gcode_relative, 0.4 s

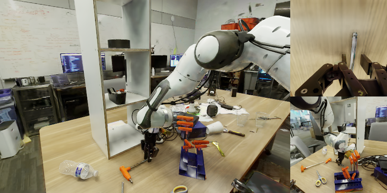R 622 33 14, -6 19 -98, -100 -3 6, 29. Camera 80 429 587, 78 -55 -29, -58 -82 -1

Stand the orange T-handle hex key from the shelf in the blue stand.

G91 G1 X-0.9 Y9.5 Z27.0 A-3.6 B-0.4 C0.3 S28.6
